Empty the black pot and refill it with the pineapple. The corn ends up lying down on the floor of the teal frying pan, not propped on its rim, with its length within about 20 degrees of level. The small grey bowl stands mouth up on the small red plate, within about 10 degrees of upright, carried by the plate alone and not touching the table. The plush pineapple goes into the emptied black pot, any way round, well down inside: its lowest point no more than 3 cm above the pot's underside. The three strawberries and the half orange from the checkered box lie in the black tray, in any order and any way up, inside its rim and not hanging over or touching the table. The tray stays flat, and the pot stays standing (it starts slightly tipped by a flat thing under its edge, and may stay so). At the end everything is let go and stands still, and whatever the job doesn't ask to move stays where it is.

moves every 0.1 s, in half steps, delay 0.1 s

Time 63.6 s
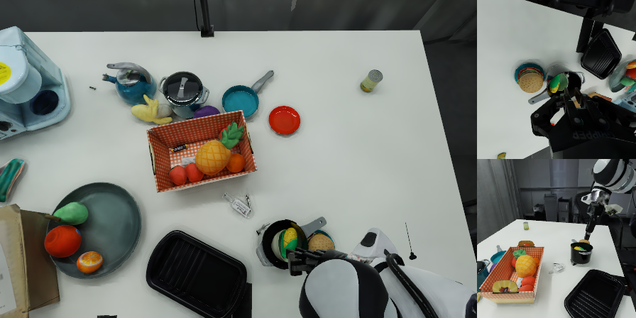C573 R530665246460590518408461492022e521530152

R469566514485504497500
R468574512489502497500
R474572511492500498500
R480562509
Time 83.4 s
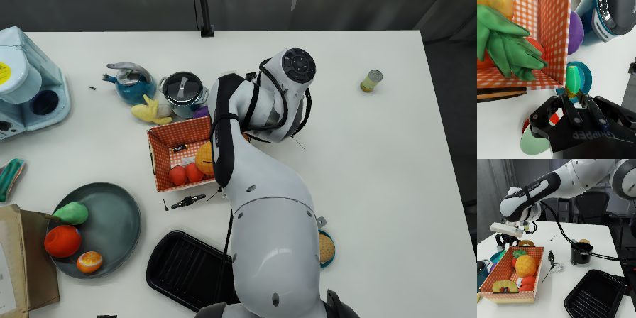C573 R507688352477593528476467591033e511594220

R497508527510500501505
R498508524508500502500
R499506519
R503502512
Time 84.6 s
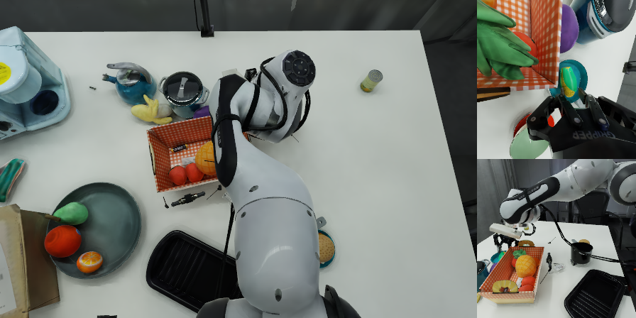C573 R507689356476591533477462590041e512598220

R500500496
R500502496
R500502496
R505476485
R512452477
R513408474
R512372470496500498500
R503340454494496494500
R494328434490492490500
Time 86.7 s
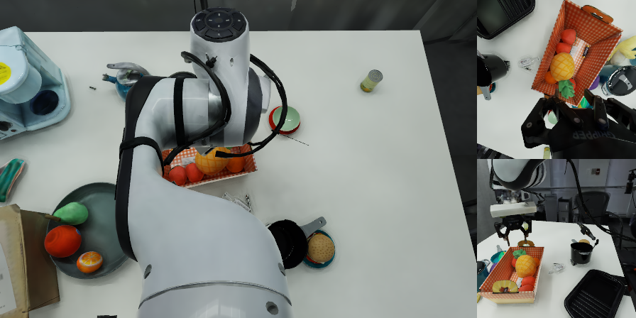C573 R491659317497600500440498580067e500558202

R518492499498498492500
R516492500499500494500
R512492500499500494500
R505494501
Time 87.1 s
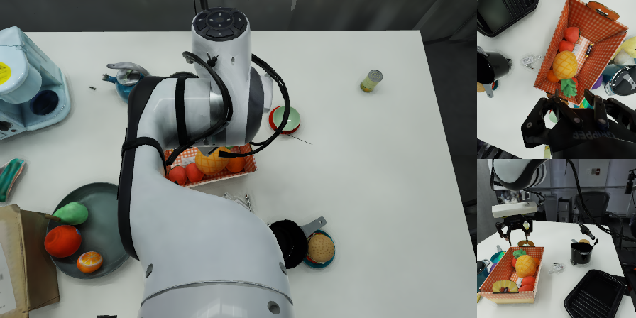C573 R493659317498600499439500579067e500559202

hold
hold
hold
hold
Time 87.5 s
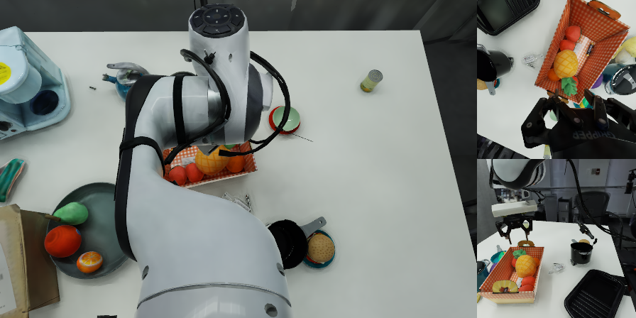C573 R494658317500600499439501579067e500558202

hold
hold
hold
hold
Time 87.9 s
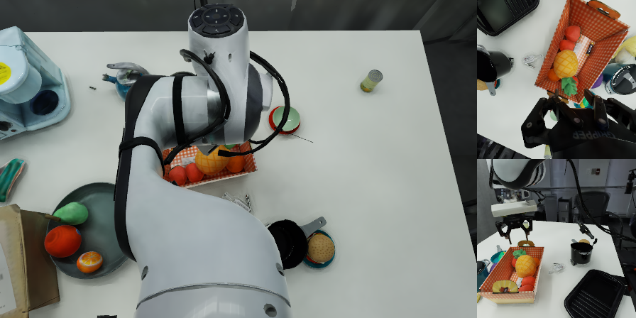C573 R494658317500600499439501579067e500559202

R497524506
R493546511
R494576513
R494600513
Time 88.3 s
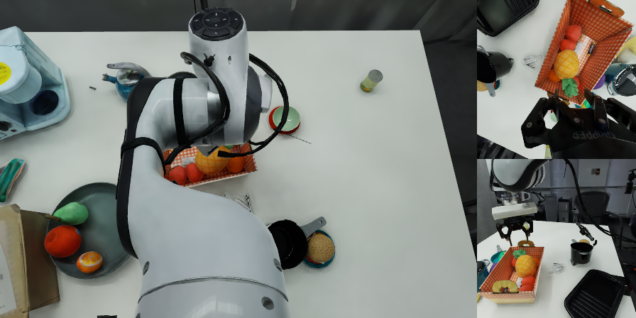C573 R494661316501600498440502580067e499560203

R493600516
R492592514506502503500
R489568513507502505500
R488548512506502506500
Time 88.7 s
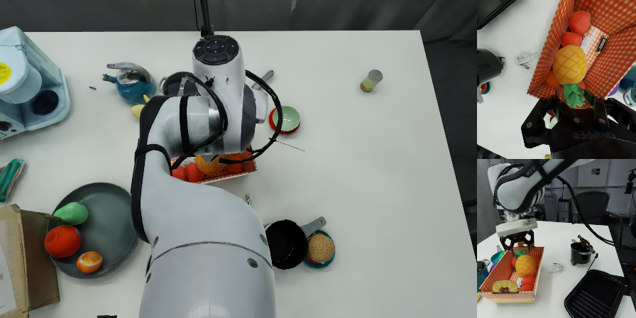C573 R494675317503600497440504580067e498566207

R490528506504502507500
R491518505504502507500
R491514505504502507500
R491512505504502507500
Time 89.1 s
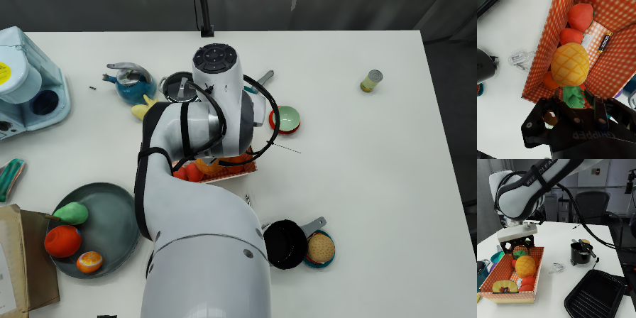C573 R494679318503600498440504580067e498568208

R491510505504502507500
R491510505504502507500
R493506504504502507460
R496500500503500505460
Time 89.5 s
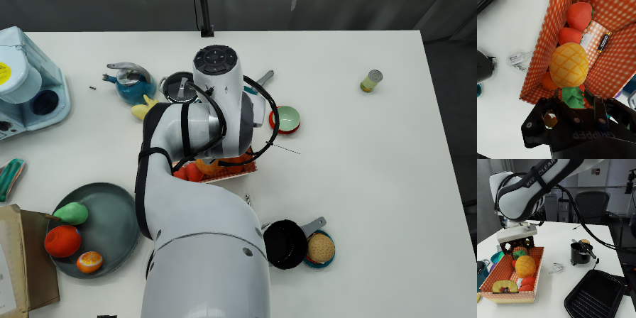C573 R493680318502600499440502580065e498568208

R499496498502500503460
R500494496499498503460
R499494494499498503460
R499494494499498503460
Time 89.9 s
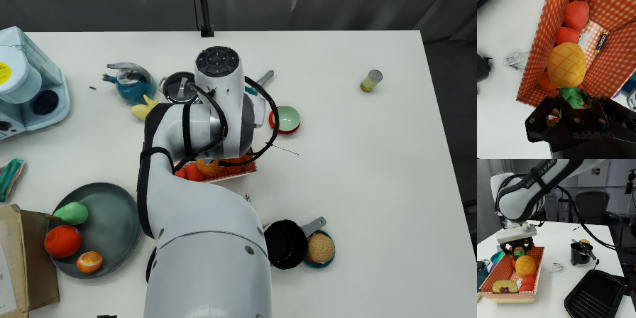C573 R493680319501600500441501580049e498568208

R499494494499498503460
R499494494
R499494494
R499494494
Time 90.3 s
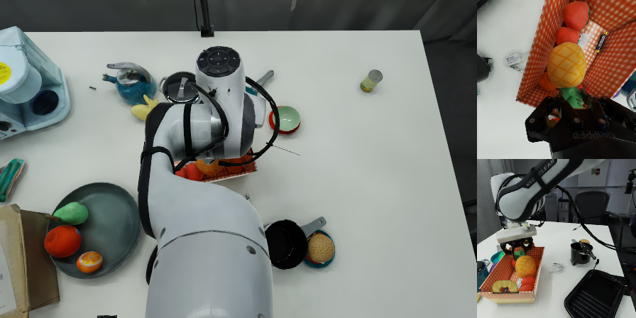C573 R493680319500600499441501581049e498568208

R499494494
R499494494
R501496495
R501498495
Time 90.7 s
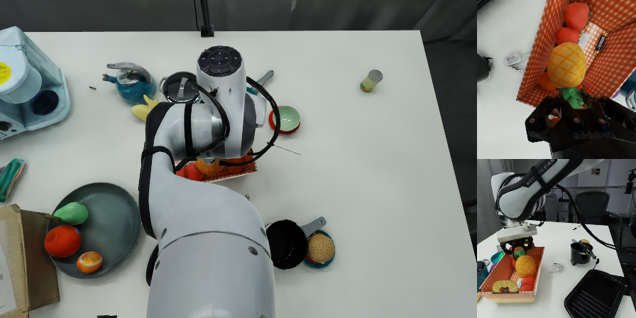C573 R493680319500600499440500580048e498568208

R501498497
hold
hold
hold
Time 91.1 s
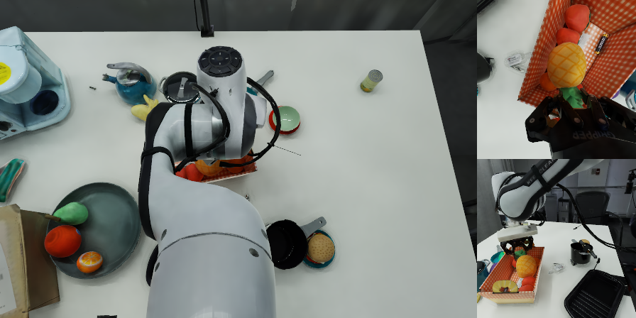C573 R493679318499600499440500580048e499567207

R500478500
R500456500
R500416500
R502382496
R507346489498502497490
R513324486496504493490
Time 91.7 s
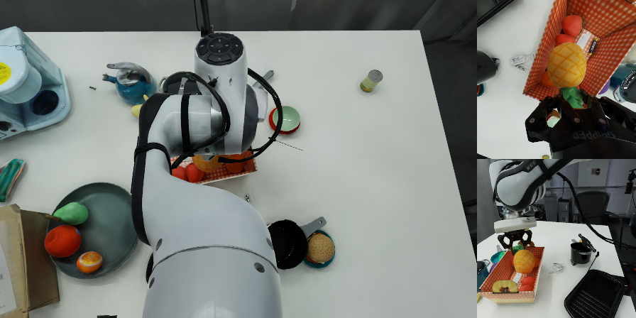C573 R492669319498600501440498580048e499563205

R534326459494514482490
R555336436492526470490
R579378401491540457490
R591416373490550450490
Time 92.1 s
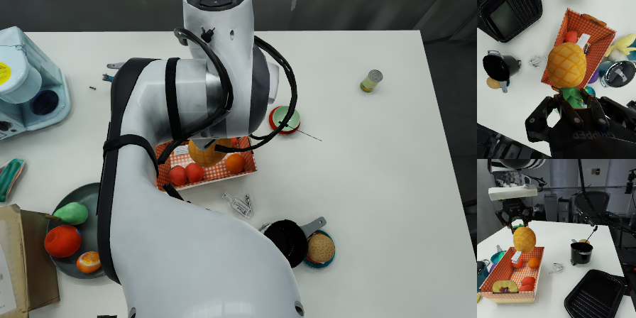C573 R496643313503600498445503583048e501552196

R601458351493556444490
R607484338496558442490
R611506333501558442490
R611516333505556441490
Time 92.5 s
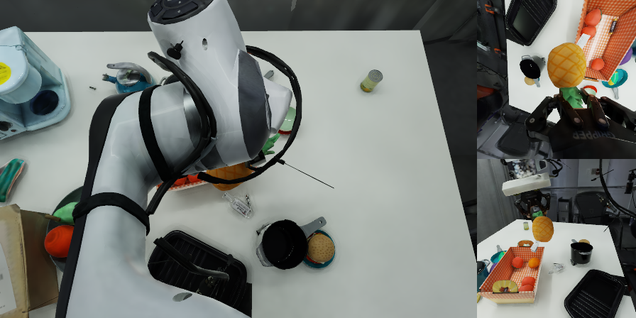C573 R510636294527596490470518594048e501543184

R611524336511554443490
R608526340513550444490
R605528346519550441490
R601528356523548436490
